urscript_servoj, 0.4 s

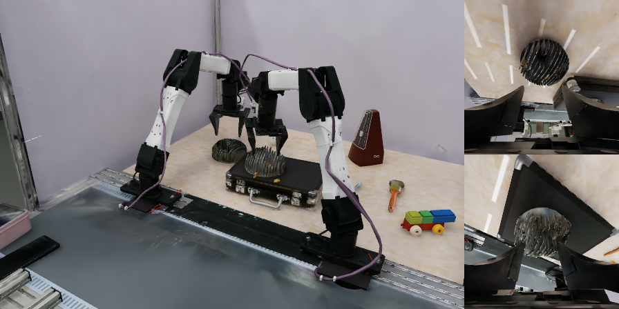R joints 52 118 105 -63 6 16, 261 29 124, 21 15 -97, 57 -82 0, 76. L joints -8 123 108 -71 0 -22, 396 245 101, 7 -1 -100, 25 -97 2, 84. Camera -836 -459 670, 79 44 -42, 49 -87 0
servoj([0.9160, 2.0608, 1.8312, -1.1053, 0.1009, 0.2824]) # right
rq_move(49) # right
servoj([-0.1312, 2.1477, 1.8868, -1.2455, 0.0017, -0.3821]) # left
rq_move(26) # left

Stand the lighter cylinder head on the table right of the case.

servoj([0.9161, 2.0656, 1.8434, -1.1215, 0.0976, 0.2829]) # right
rq_move(161) # right
servoj([-0.1375, 2.1708, 1.8932, -1.2414, -0.0007, -0.3906]) # left
